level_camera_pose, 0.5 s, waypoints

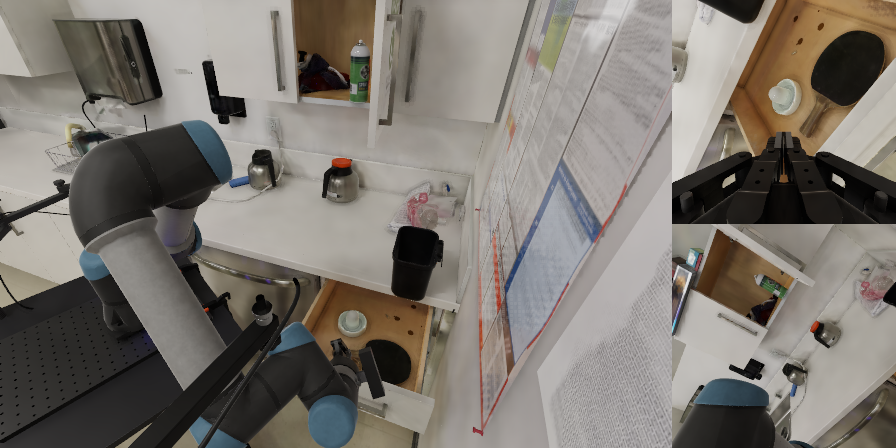R 25 710 451, 11 61 79, 31 73 -61, 1. Camera 770, 0 57 82, 100 0 0
R506678363511561579531573439001

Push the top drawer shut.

R502719345517550585483587453000
